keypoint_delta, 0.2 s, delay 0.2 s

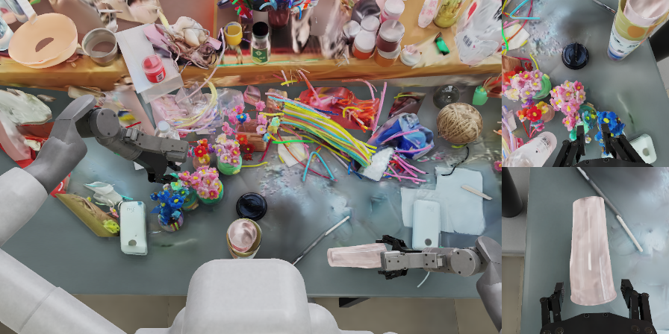R 340 1229 225, -55 81 19, -5 -26 96, 72. L -185 1053 391, 49 87 -9, -18 0 -98, 22. Camera 1315, 0 93 36, 100 0 0

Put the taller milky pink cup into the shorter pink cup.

R496507501497500496500499505 L500500500501501504499501495
